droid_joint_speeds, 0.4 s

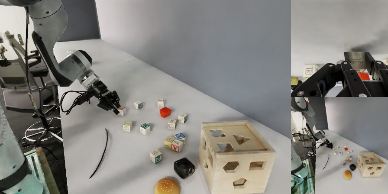R joints 3 13 31 -137 -66 119 146, 456 133 22, 35 -62 -70, 87 49 0, 30. Camera 113 -591 471, 52 73 -44, 80 -60 -6

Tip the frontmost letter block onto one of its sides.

[0.00, 0.00, 0.00, 0.00, 0.00, 0.00, 0.00, 1.00]
